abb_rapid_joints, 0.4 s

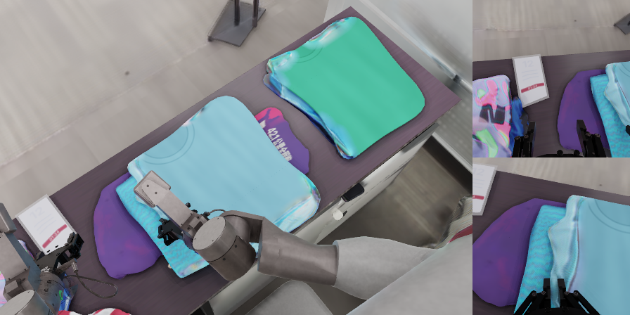R joints 7 6 -44 -91 38 43 -43, 431 4 62, 63 14 -77, 21 -98 0, 9. L joints -23 53 46 -114 -93 34 48, 466 194 171, 62 -18 -76, -12 -98 14, 56. Camera 125 59 943, 34 -26 -90, -61 -79 0
T_ROB_R: MoveAbsJ [7.0,6.5,-44.2,-90.5,38.0,42.8,-43.2], vmax, fine, tool0;
T_ROB_R: g_MoveTo 9.1;
T_ROB_L: MoveAbsJ [-23.4,52.6,46.0,-113.7,-92.8,33.9,47.9], vmax, fine, tool0;
T_ROB_L: g_MoveTo 55.8;

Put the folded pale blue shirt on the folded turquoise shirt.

T_ROB_R: MoveAbsJ [8.0,4.1,-45.8,-86.3,37.0,40.7,-43.2], vmax, fine, tool0;
T_ROB_R: g_MoveTo 0.0;
